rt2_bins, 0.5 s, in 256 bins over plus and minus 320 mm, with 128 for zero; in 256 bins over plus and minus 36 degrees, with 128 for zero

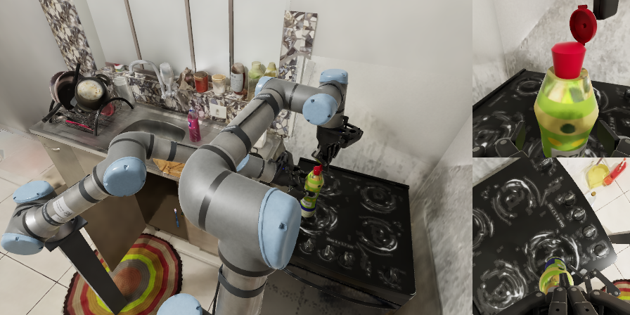R 603 -484 995, -6 -17 -98, -95 33 0, 0. L 622 -451 868, 49 -78 -38, -85 -53 0, 88. Camera -116 -616 1628, 62 43 -66, 57 -82 0

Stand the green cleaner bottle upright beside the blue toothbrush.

0 128 128 128 128 128 128 255 128 128 128 128 128 128 142
